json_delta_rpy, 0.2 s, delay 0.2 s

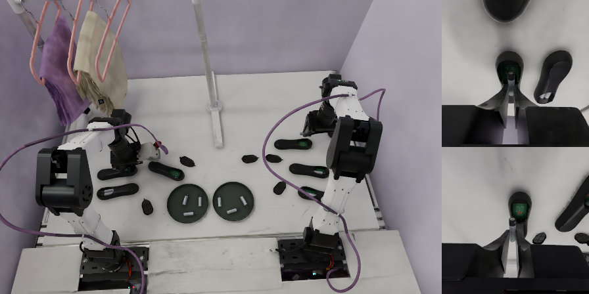R 398 -358 72, 4 -2 -100, -100 6 -4, 9. L 306 309 41, -1 -3 -100, -99 -14 1, 9. Camera -166 -26 967, 50 -1 -86, -5 -100 -1

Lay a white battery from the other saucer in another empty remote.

{"right": {"position": {"x": -0.9, "y": -0.2, "z": -0.7}, "rotation": {"roll": 0.0, "pitch": 0.2, "yaw": -0.1}, "grip": 0.00}, "left": {"position": {"x": -0.3, "y": 0.3, "z": 0.2}, "grip": 0.00}}
